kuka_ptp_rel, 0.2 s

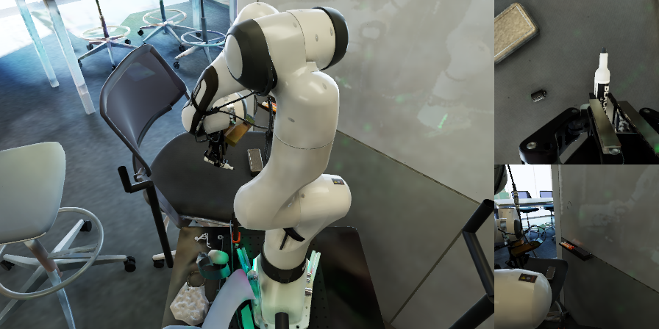R joints 12 1 17 -149 -1 150 -36, 382 213 83, -1 1 -100, -90 43 1, 17. Camera -474 89 895, 72 2 -69, 4 -100 1

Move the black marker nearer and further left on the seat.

PTP_REL {A1 0.47, A2 3.52, A3 -0.61, A4 -0.33, A5 -3.13, A6 3.56, A7 2.77}
GRIP(0.0)
